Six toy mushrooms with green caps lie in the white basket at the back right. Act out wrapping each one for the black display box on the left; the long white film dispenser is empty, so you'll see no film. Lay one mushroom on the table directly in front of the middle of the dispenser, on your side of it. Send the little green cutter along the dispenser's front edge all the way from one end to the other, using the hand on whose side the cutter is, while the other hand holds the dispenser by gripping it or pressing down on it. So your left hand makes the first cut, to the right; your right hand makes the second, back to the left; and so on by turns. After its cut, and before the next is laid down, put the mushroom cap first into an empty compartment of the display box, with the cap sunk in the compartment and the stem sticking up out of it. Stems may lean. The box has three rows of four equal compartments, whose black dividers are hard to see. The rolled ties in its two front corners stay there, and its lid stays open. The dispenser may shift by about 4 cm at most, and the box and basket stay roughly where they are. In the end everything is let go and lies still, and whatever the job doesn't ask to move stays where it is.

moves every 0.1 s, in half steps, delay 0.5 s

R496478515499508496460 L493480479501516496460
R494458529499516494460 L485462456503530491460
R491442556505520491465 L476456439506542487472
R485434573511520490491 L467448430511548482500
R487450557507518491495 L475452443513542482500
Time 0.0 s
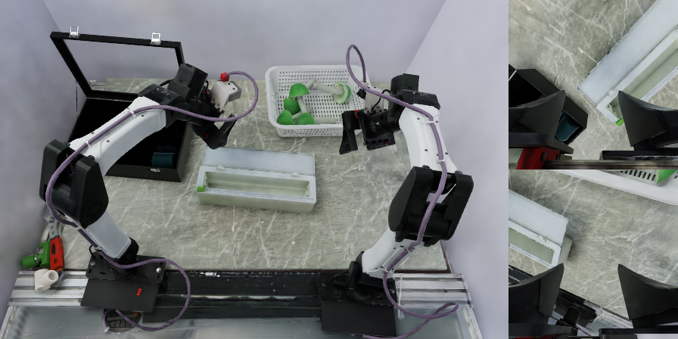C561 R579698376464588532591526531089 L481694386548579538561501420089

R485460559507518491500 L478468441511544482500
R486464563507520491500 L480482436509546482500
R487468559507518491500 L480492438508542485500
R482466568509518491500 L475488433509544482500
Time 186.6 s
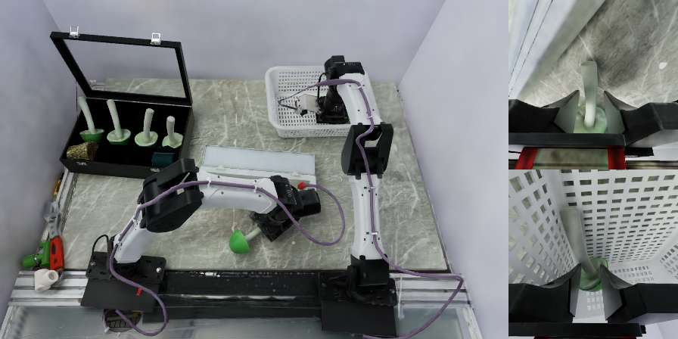C561 R580726423505599509497491600031 L513732330496597523562520425042

R498508472488500500500 L504496499
R498502474490500500500
R499500478490500500500
R498484488
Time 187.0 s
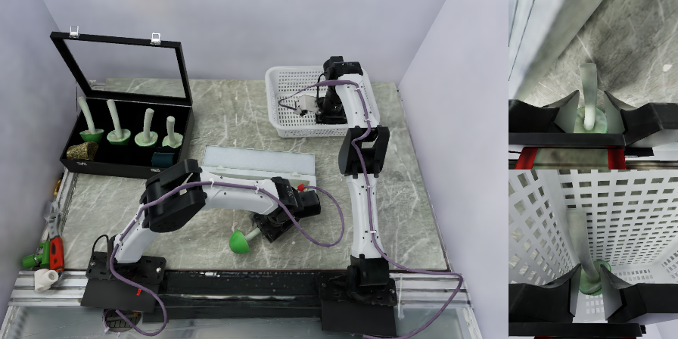C561 R580728424505600507497493600031 L513733330495597522562521424042

R499480492
R500498488
R500508486494500501500
R499508492
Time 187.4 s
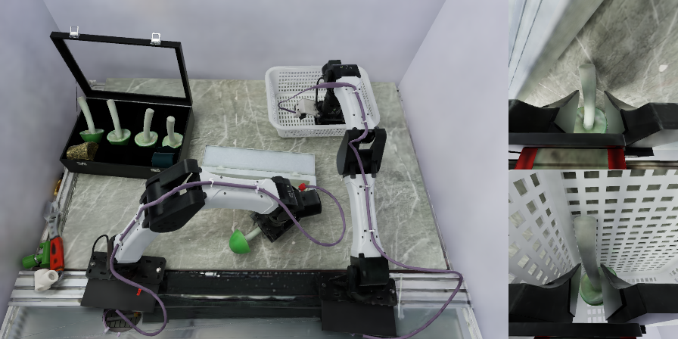C561 R580731422506600503497497600031 L514732330496597522562520424042

R499506496
R497486509
R497474517511500502500
R496474515511500502500
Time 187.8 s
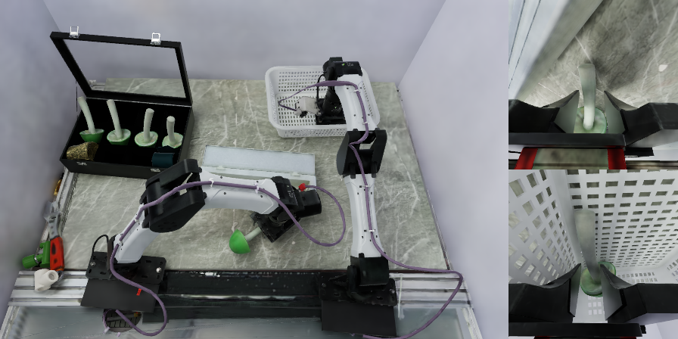C561 R580728422506600503497497600031 L514732330496597522562520424042

R498476512508500501500
R498480511506500501500
R499490504
hold
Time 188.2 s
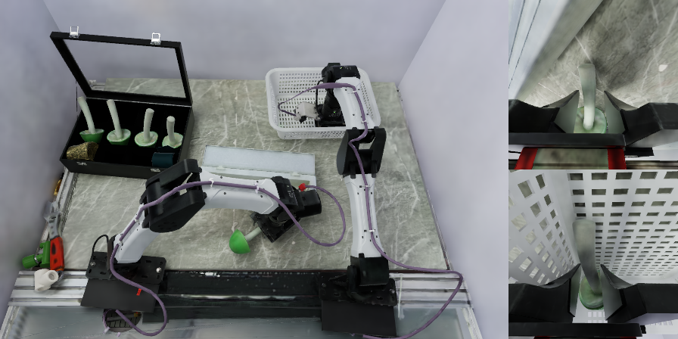C561 R580733419506600498498502600031 L514732330496597522562520424042

R500516488492500499500
R501526484490500500500
R500528488492500499500
R500526490492500499500
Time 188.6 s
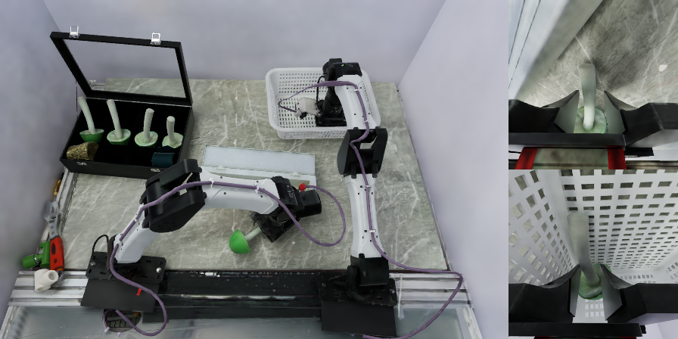C561 R580728422506600504498497600031 L514732330496597522562520424042

R500518498
R501510504
R500510502
R499510496
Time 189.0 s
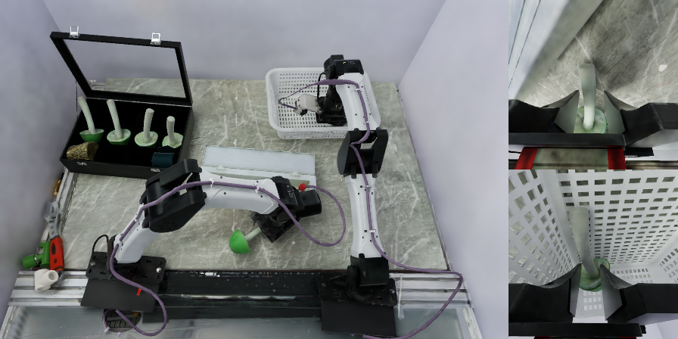C561 R580726422506600504498496600031 L514732330496597522562520424042

R499504496
hold
hold
R500500498500500500475 L500500500500500500465
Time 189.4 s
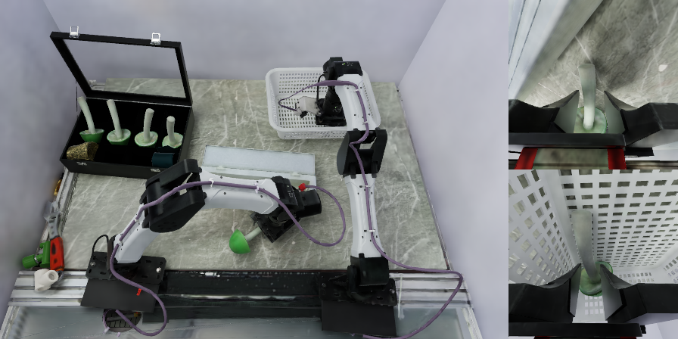C561 R580728422506600503498497600031 L514732330496597522562520424042

R500500498500500500475 L500500500500500500465
R500498500500500500483 L500500500500500500475
R500492502
R500492502
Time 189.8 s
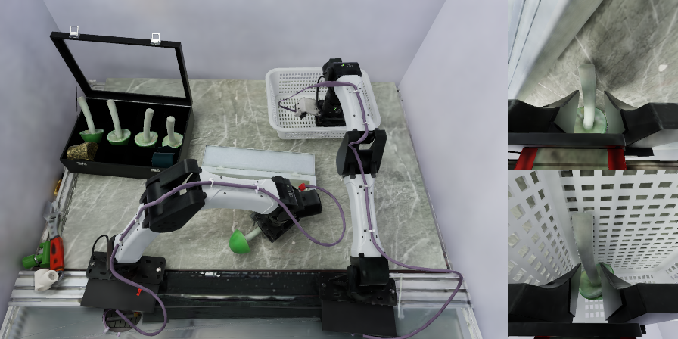C561 R580729421506600502498498600031 L514732330496597522562520424042

R500492502
R500464512514500502500 L486464498499500506490
R498436523529500504500 L473428494500500512490
R499412518533500503500 L472396504503498508490
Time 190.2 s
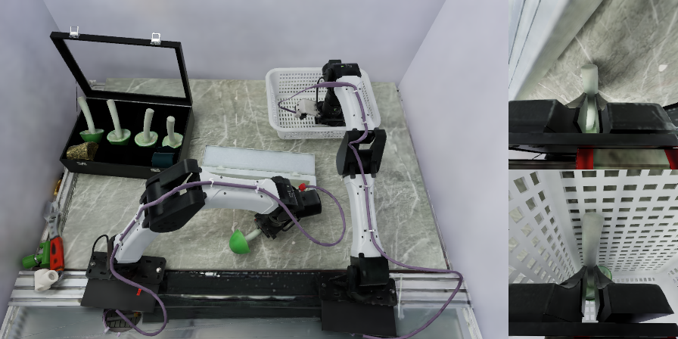C561 R580730421506600501498499600009 L514732330496597522562520424011

R498388525539500504500 L470378513509498503490
R496380527541498502500 L462370530517494495490
R496388513533496501500 L457368549526492488490
R491396493522490499500 L443382572534488483490
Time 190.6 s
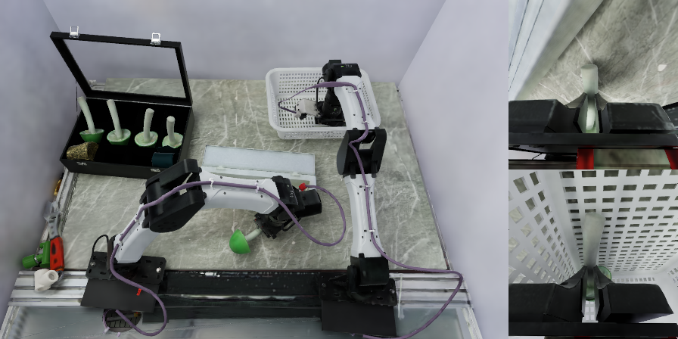C561 R580730420506600501498499600009 L514731330495597522562520424010

R487396482515486496500 L433396590541484479490
R480404473509480493500 L423424591542484481490
R474412464505476491500 L425446589540486484490
R474424462500476490500 L440464580536488486490
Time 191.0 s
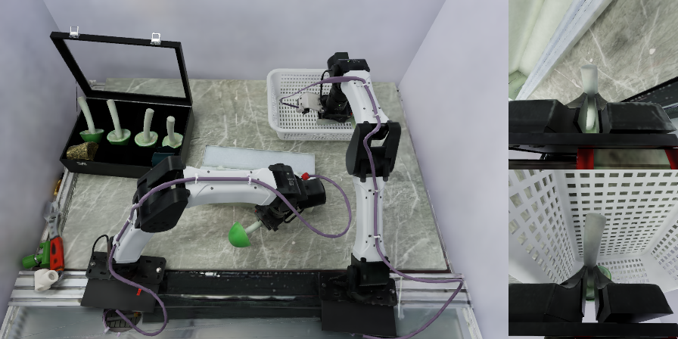C561 R580717419505599512498488599009 L513716331497597525563521425010

R475434459500474488500 L443468578534490486490
R475442459500472486500 L441468576534490484490
R474444462502472486500 L439466574534490484490
R469452458502470486500 L435462575534490484490
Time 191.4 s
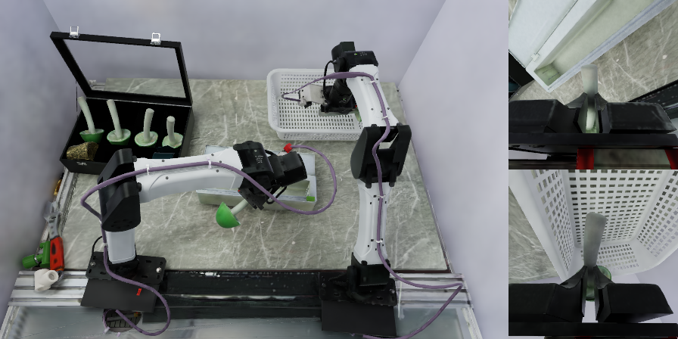C561 R578704417504598519494481598009 L504701341506592539571524433010

R468460454502470486500 L437462575536492484490
R468470452502470486500 L435468573534492486490
R467476455502468486500 L432470569534492486490
R465478459502468486500 L432466569534492484490
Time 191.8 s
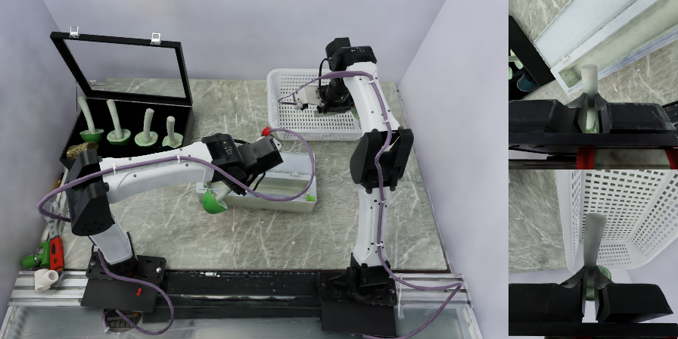C561 R573696411504598518482483597009 L494697351509586551576527441010

R466482463502468486500 L434466567532492485490
R464486467502468486500 L431466566532494485490
R462490467502468486500 L435468563532496485490
R463490471502470486500 L438472556530498485490
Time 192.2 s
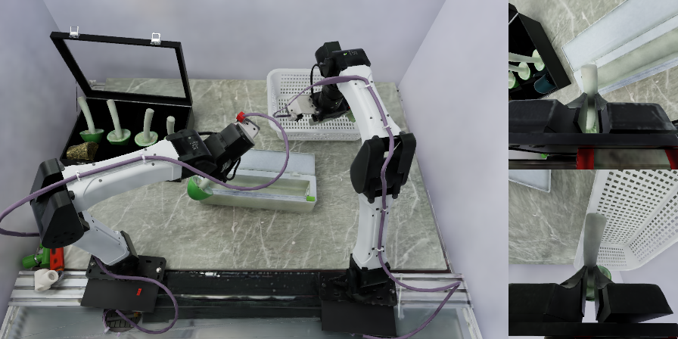C561 R566693402506599515469488594009 L483692359512578561581528448010

R461490472502470486500 L440470554530498483490
R459492472502468486500 L441466552529500481490
R463494469502470486500 L443468550529500481490
R462494465500470486500 L443466548531502481490
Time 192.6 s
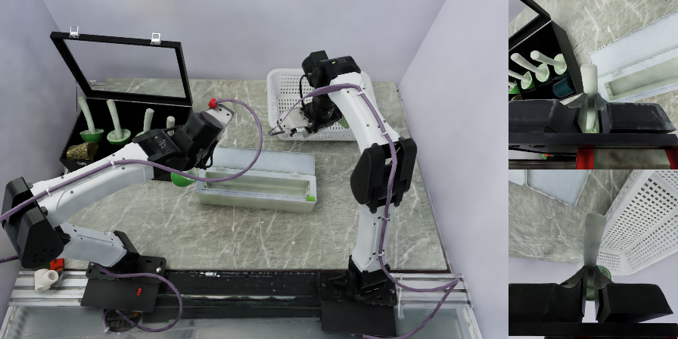C561 R560693395509599512455493589009 L471688368512569572586529458010

R462492464500470486500 L443464548533502481490
R464492463500470486500 L444464545534502483490
R465494455497470484500 L442462546538502482490
R466496449497470484500 L442462544540502482490
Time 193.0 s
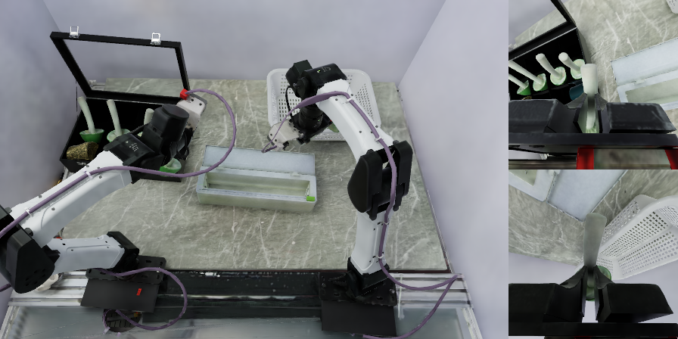C561 R552694389512599511443498582009 L458685375512560579590528466010

R470496448497470484500 L442462542540502482490
R469496444497470484500 L440460540542502483490
R471496444497470484500 L440458540546502483490
R471496444496470485500 L437460536546502485490
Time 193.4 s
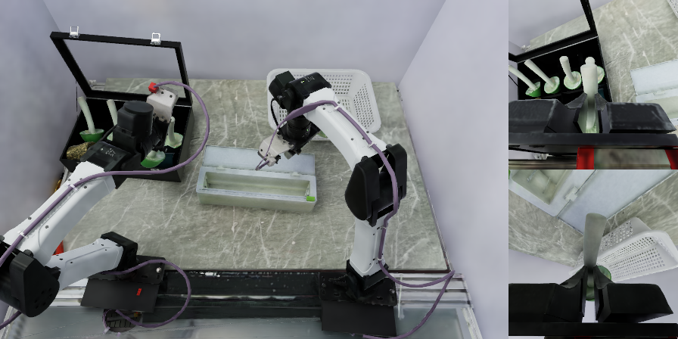C561 R544695382515598510432503573009 L445682380511550586593524474010

R471498442496470485500 L434462533548502486490
R472500440496470485500 L434458531549500488490
R474500439496470485500 L433458527549500488490
R474502435495470483500 L433462525549498488490
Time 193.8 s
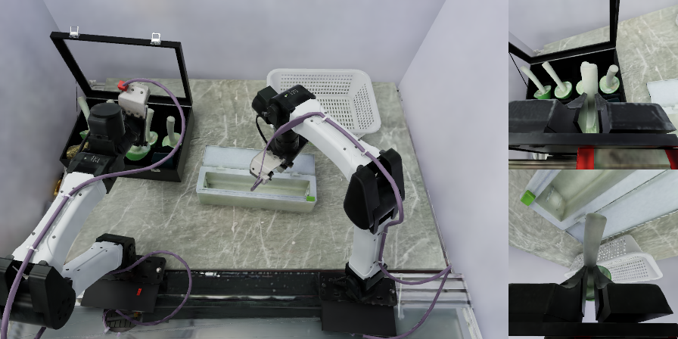C561 R536696374518598510423508563009 L432680384509538592597519483010

R473502433495468483500 L428472521547496489490
R478502439496470485500 L438478518541496489490
R479504434496470485500 L447488512538496494490
R479504430496470485500 L455494509534496497490
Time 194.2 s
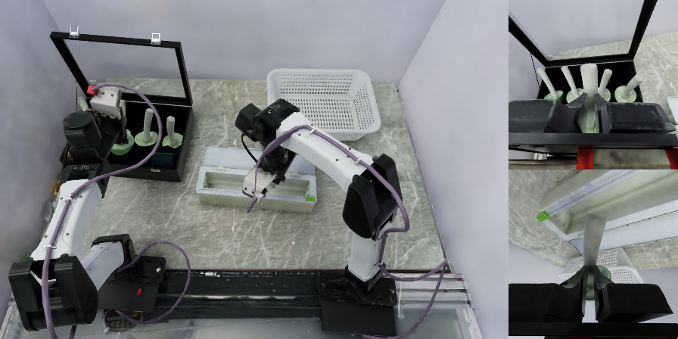C561 R529697364521597509415514551009 L418680388505523597599514492010

R482504438496472485500 L464500506530498499490
R481506434496470485500 L476522502522498501490
R481508432496470485500 L488534500516500501490
R486510439496472485500 L496534499514500502490
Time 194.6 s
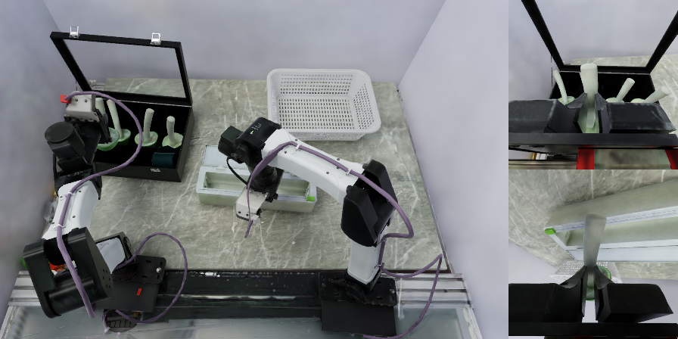C561 R522700354525596509409520537009 L405681390498510600600508501010

R481516434496472485500 L497544496511500502490
R479524434496472485500 L497544496511500502490
R488522449496476486500 L499532494511500502490
R487536457496480488500 L501528494511500502490
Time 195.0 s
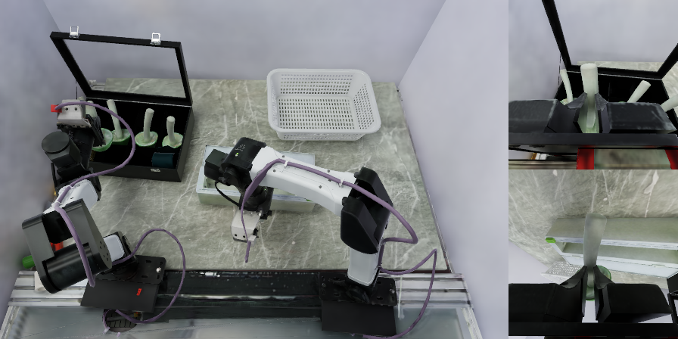C561 R516701343528596510406525523009 L399687392494504600600505506010

R489546471496486490500 L501516494513502504490
R486552478499488492500 L501514494513502504490
R484544486499490494500 L501508494511502502490
R488542490499490494500 L503500491511500502490
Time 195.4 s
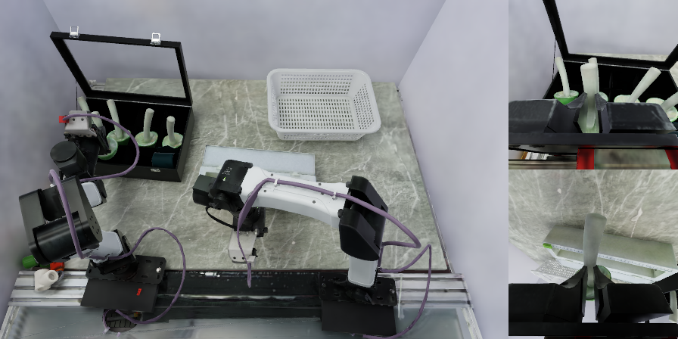C561 R511703332529595513404528508009 L398698392494507600600503506010

R497540496501494492500 L503498491511500502490
R506540497500494490500 L503504491509500503490
R506538497500494490500 L503506491506500501490
R504536497500494490500 L503502491508500501490
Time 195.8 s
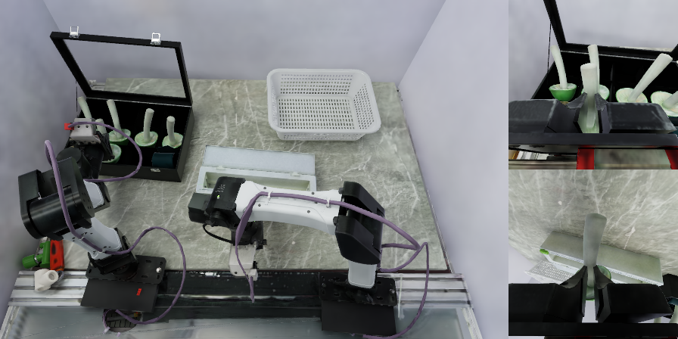C561 R509707327531594513405531501009 L398705391494508600600502506010

R504534499498496490500 L503500491508500501490
R504534499498496490500 L505504491506500501490
R506532497498496490500 L505502491506500501490
R506526499500496490500 L503496491509500503490
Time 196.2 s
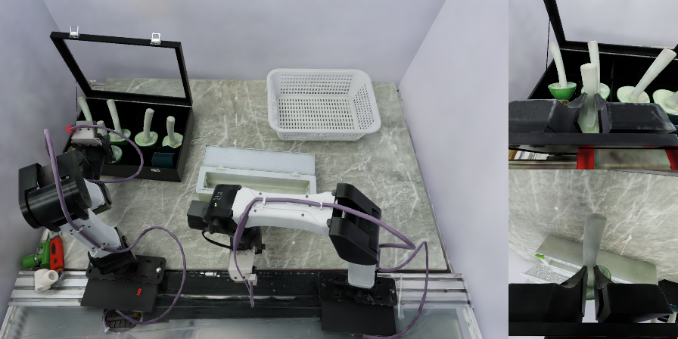C561 R509711326531594513405531500009 L398707391494507600600502506010

R504520499501496492500 L503494491506500501490
R502518500501496492500 L505492491506500501490
R504516499501494492500 L505494491
R504516499501496492500 L505494491
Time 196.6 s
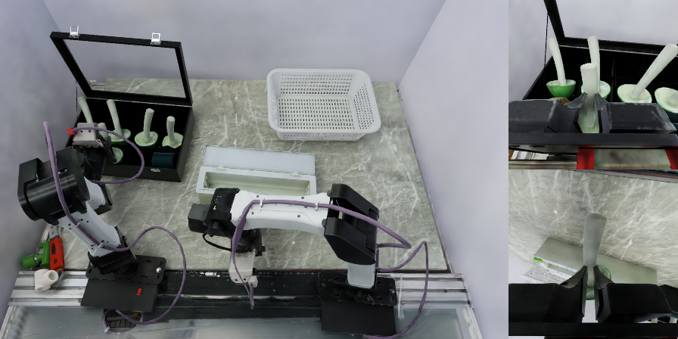C561 R509714325532594513406533499009 L398709391494508600600502506010

R504516499501496492500 L503494491
R504514499499496492500 L501494496
R502508502501496496500 L500496498
hold
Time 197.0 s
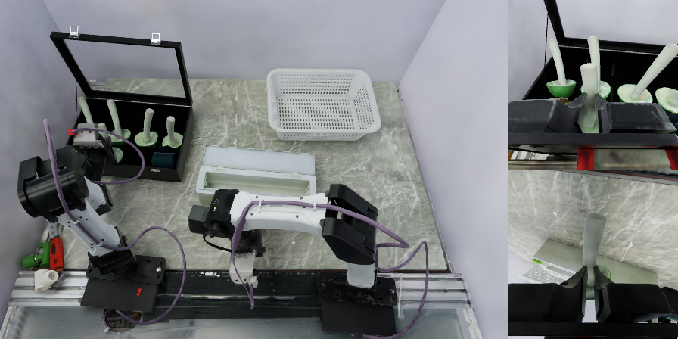C561 R509715325533594513406533499009 L398709391494507600600502506010

R501498504
R499496504
R498496502
R500496502
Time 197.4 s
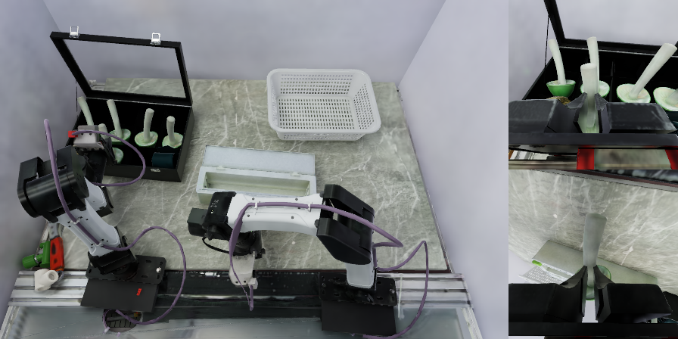C561 R510717325535593513407536498009 L399709390494505600600502506010

hold
hold
R500502500 L500500500500502500534
R500506500 L500500500500502500535
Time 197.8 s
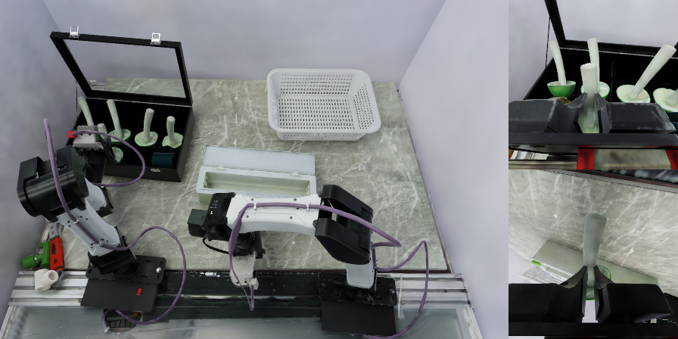C561 R510718325536592514407536498009 L398708390494504600600502506010

R500506500 L500498500500500500530
R498506500
R498518500 L503484483
R498532500 L505468465
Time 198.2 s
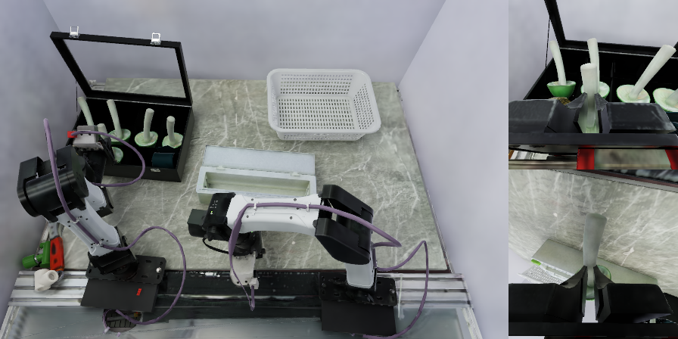C561 R510718325536592514407537497009 L398708390494504600600502506012

R498544500 L506450446
R496546501 L507444442
R494540501 L511470452491504497500
R494534501 L512502462482504491500
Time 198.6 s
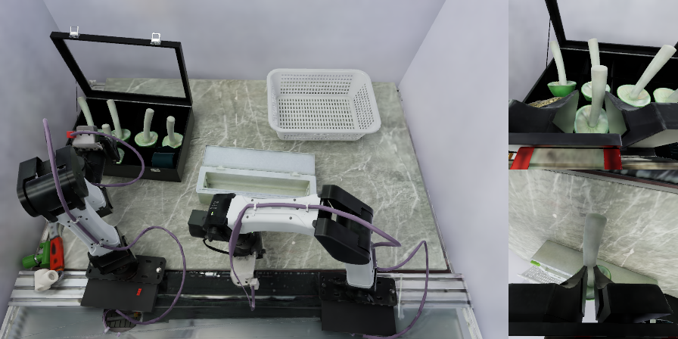C561 R510719325536592514407536497009 L398708390494504600600502506044

R494526501 L513524468478504487500
R496524501 L512528472478504487500
R498522500 L508518476482502489500
R498520500 L507516481486502490500
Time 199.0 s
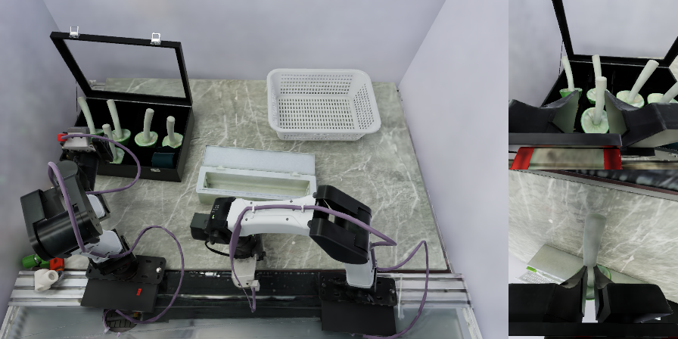C561 R511724325536592514407536497009 L398695383492495600599507508044

R498518500 L505512483487502492500
R500516500 L504506485491502493500
R500516500 L504500487491502495500
R502516500 L504494489493502495500
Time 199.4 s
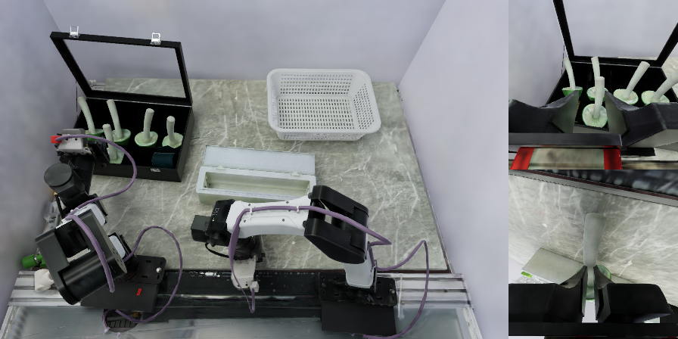C561 R510727325535593514407535497009 L398692379493498600600506507044

R502516500 L505496493493502495500
R502512500 L501494496
R502510500 L500494500
R502508500 L500492502
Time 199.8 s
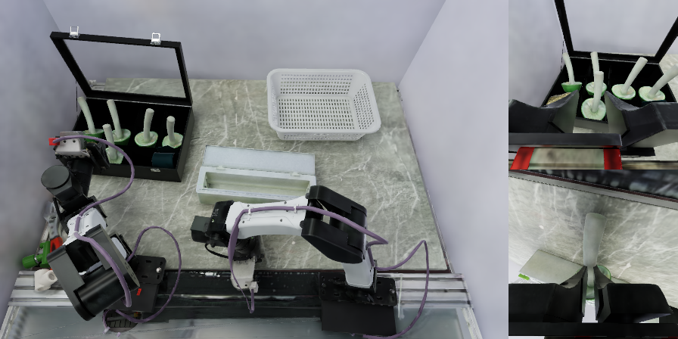C561 R510728325534593514406535497009 L399693376493501600600504507044

R502508500 L501488504
R502508500 L499486504
R502506500 L501488504
L500494502
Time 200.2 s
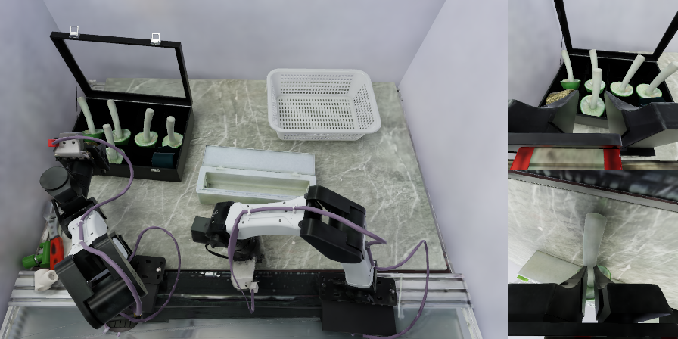C561 R510729325534593514406535497009 L399693374494503600600502506044

hold
hold
hold
hold
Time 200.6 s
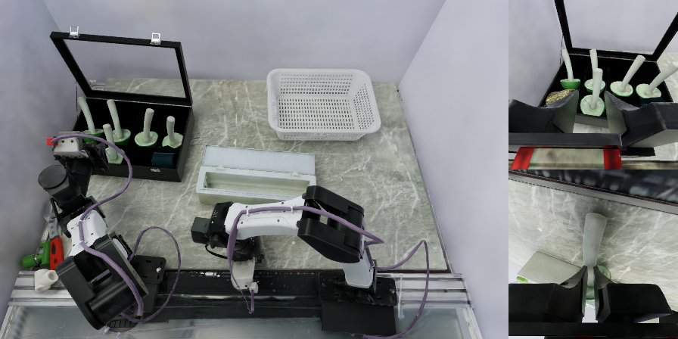C561 R510730325535593514407536497009 L399692374494504600600502506044

R500498500498502498540 L516498501489502498500
R500498500498502498540 L531498501474504492500
R500496500498502500531 L540504498462504488500
R498494498 L541522493451500485500
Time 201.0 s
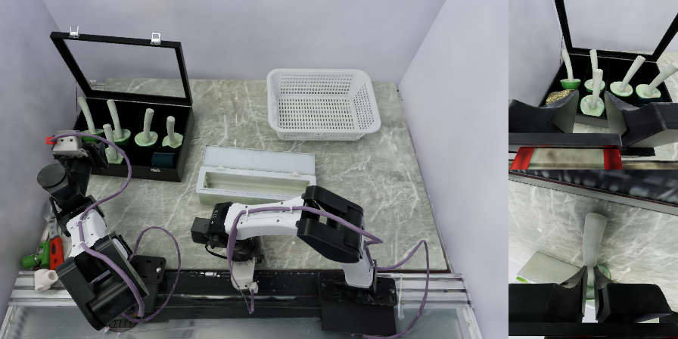C561 R510730325535593514407536497009 L399692374494505600600501506044

R503462493497502496500 L537546490449498484500
R509434491496502490500 L535554490449498486500
R511424490496502488500 L523546490460496490500
R496406490497504494500 L525534494465498493500
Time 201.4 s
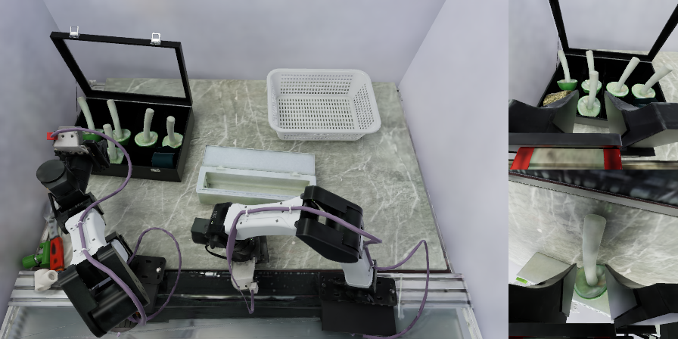C561 R510731325536592514407537497047 L402688375497508600600501503044

R490398487 L530530497465500493500
R492414487 L524526498473500494500
R492418489495512509500 L528522500471502494500
R501422492494520513500 L532524497468500493500
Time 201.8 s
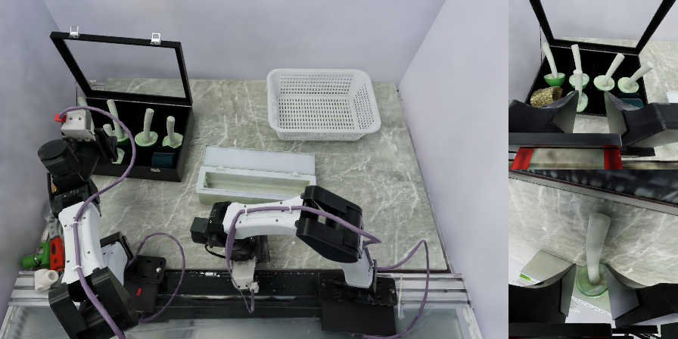C561 R511728325538591513408539497048 L410687376502525597600496499044

R502420500492530524500 L542520499464504491500
R499418508491540536500 L551518500464506490500
R515428516490546538500 L548522496462504490500
R519440517488550540500 L550526494462502490500
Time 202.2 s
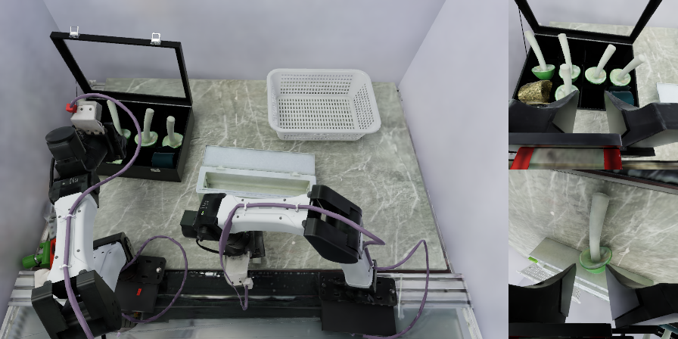C561 R507718325539591514408540497048 L416688376507537593600493495044

R521454515486550539500 L551526492460504490500
R522468513486550539500 L551524490460504490500
R522476513486548537500 L549522490460502490500
R520478513486548539500 L551522488460504492500
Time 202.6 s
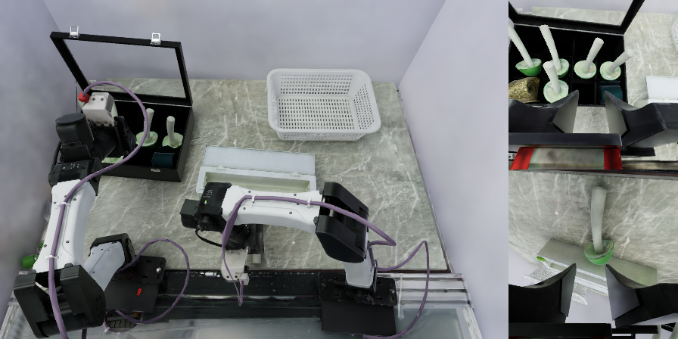C561 R508711326533594507406533506048 L423688377513549586599489491044

R516476514486548541500 L552522486460504492500
R514476514486548541500 L552522486460504492500
R514474514488548542500 L552522484460504492500
R512474514488548542500 L552522484460506492500
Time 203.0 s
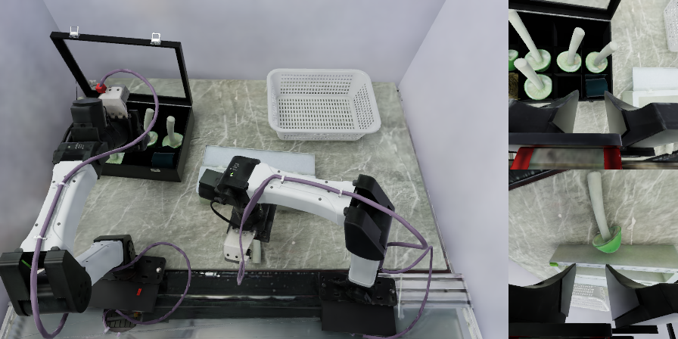C561 R513705330519598496406520527048 L432689377521562576598483487044

R512474514488548542500 L552520482460506492500
R511472517488548542500 L554520481460506490500
R511474519488548542500 L555520479460508490500
R511474519488546542500 L557520477458508488500
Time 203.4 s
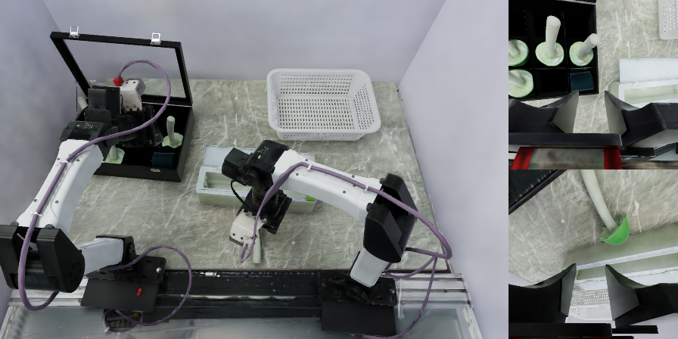C561 R520704334505599488412510547048 L442689377528572564596477485044

R511474519489546544500 L559520475458510488500
R509472519489546544500 L558520473458510488500
R509472519491546544500 L558522471458510488500
R507470519491546546500 L558522471458510488500
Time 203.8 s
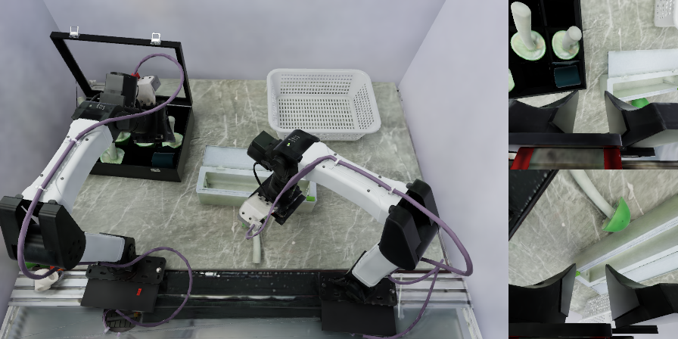C561 R526702337488598484425501566048 L450689376532580551595471485044

R509472519493544546500 L556522471458510488500
R510472523493544546500 L556522469458512488500
R510474523493544546500 L554520469458512490500
R510474525493544544500 L554520469458512490500
